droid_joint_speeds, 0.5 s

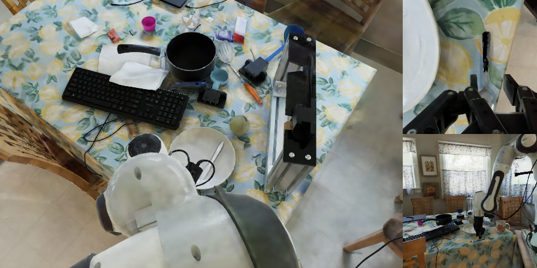R joints 4 13 -2 -150 4 164 -43, 429 13 44, 0 0 -100, -68 73 0, 33. Camera 136 -8 971, 43 -15 -89, -34 -94 0

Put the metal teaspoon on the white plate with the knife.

[-0.02, 0.09, 0.02, 0.01, 0.02, 0.08, -0.02, 0.71]
